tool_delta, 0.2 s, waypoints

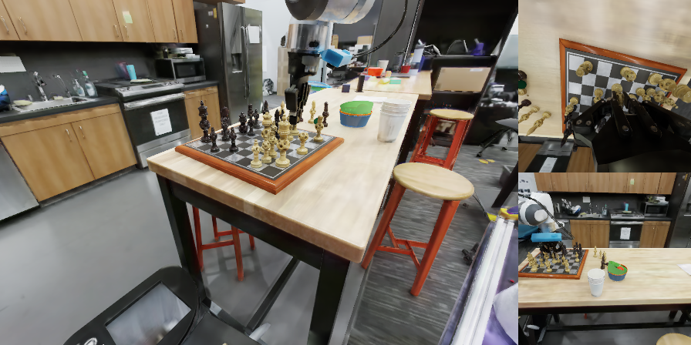R 95 171 605, -7 100 2, -47 -2 -88, 20. Camera 273, -1 49 87, 100 2 0

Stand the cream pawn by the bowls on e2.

R500498514503499503480
